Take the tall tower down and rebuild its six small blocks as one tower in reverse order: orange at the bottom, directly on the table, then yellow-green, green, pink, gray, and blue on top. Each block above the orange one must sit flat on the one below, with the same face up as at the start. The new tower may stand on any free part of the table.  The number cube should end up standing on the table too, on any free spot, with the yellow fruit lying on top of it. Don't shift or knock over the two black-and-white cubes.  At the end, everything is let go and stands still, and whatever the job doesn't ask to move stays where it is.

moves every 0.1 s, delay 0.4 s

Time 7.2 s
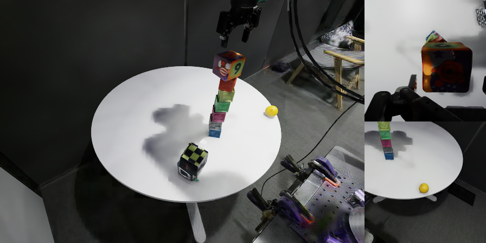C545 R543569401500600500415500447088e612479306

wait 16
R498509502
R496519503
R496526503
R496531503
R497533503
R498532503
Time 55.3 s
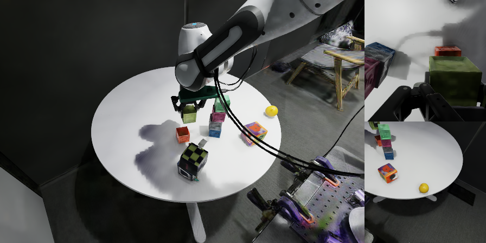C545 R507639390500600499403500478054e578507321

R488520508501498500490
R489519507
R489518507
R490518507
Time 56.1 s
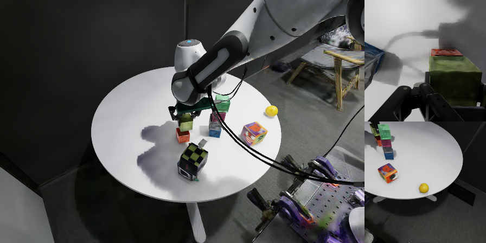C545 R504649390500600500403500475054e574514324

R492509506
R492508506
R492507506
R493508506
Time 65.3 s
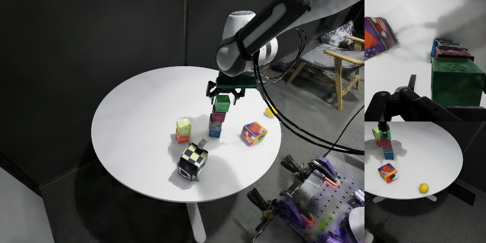C545 R543631400501600500400501502089e592494320

R501501499500500500460
R501501499500500500460
R501501499500500500460
R501501499500500500460
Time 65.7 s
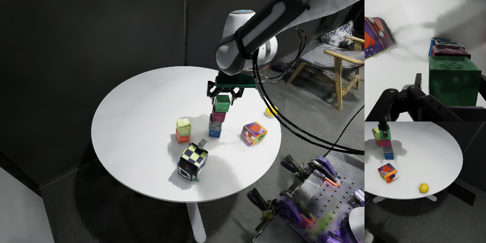C545 R543630401500600500400500503066e592494320

R501501499500500500460
R501501499500500500460
hold
hold
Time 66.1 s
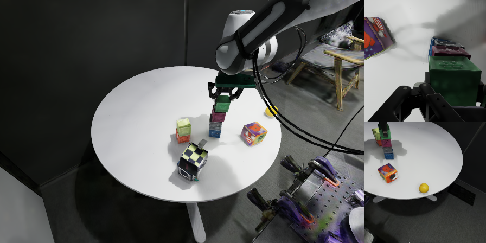C545 R543630401500600500400500503054e593494320

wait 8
R499492499
R498483499
R486476496500497500490
R473470493500495500490
R470469492500494499490
R463474490499493499490
R460482491499492498490
R456488491499491498490
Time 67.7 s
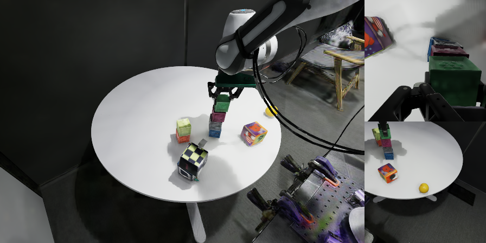C545 R541629400499600501400499502054e592493319

R468492496500493497490
R467501499500493497490
R467509500500492496490
R461515500500491496490
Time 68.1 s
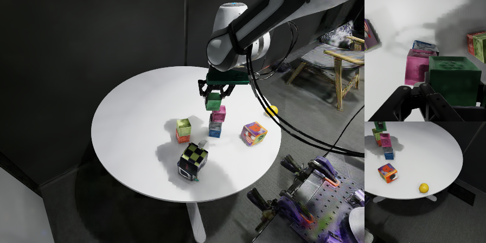C545 R530624396497600500400497495054e591493317

R469511502500493496490
R469515502500493496490
R472515503500493497490
R473515503500493497490
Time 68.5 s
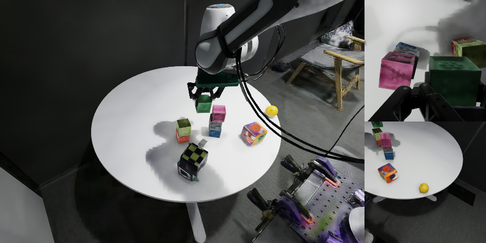C545 R519626393497600500401497487054e587496318

R475514504501493497490
R480509505501495497490
R483506506501496497490
R485504506501496498490
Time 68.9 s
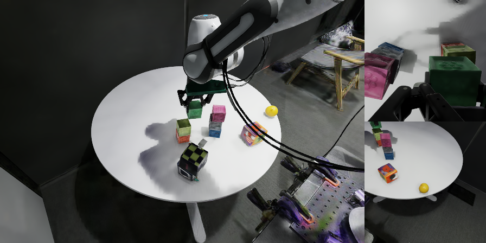C545 R511633391498600499402497481054e581502319

R487503506501497498490
R488502506501497498490
R489502506501497498490
R489501506502497498490
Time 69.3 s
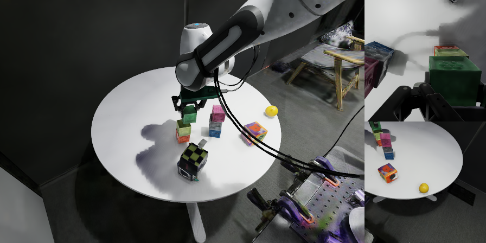C545 R507637390498600499403498477054e578506321

R488501506502498498490
R489500506502498498490
R490498506502498498490
R492496507502499498490
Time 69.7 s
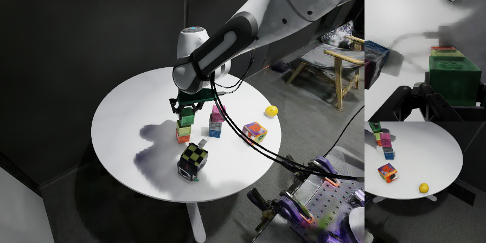C545 R505640390498600498403498476054e577508321

R494495507
R495494507
R495493507
R496494506
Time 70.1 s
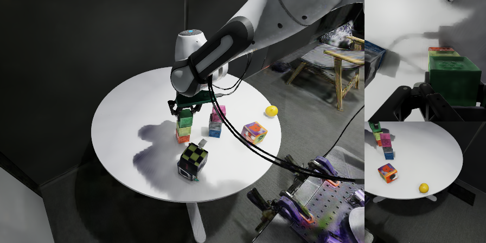C545 R503641389498600498403498475054e576510322

R498496503
hold
hold
hold
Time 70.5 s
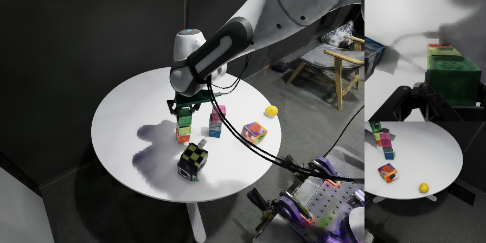C545 R502640391499600500404499473054e575510322

hold
hold
hold
hold
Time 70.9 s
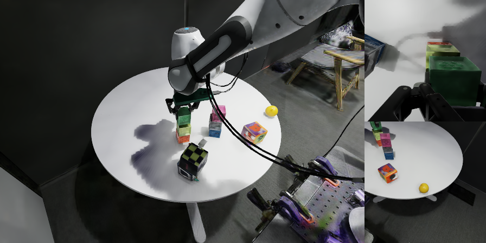C545 R502640391500600500403500474054e575511322

R502505500
R503510499
R503513499
R502513499
R500509500
R499505501
R497502502
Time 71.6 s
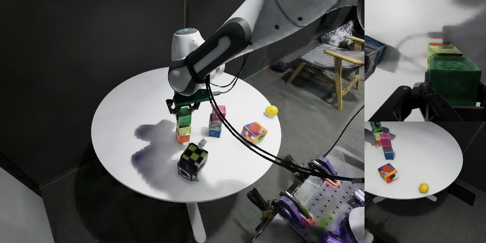C545 R503642391501600500403501474054e575511322

R498502502
R498502502
R498502502
R498502502501499502535
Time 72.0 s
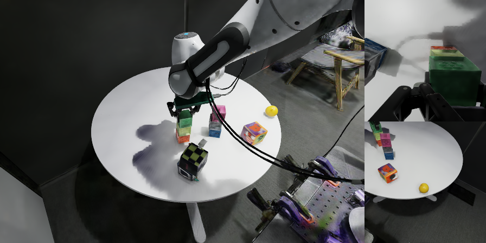C545 R503643390502600499403501474054e574512322

R499502501500499501535
R499494500500499501535
R500485499500499501527
R505468500500501501518
R510453500499502500508
R525452502499505500500
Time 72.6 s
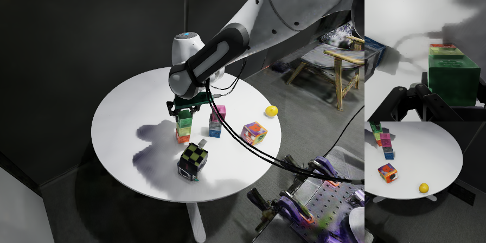C545 R503644391501600500403501474066e574512322

R540458500498509499500
R551467498497511499500
R557477496496513499500
R558483495496514499500
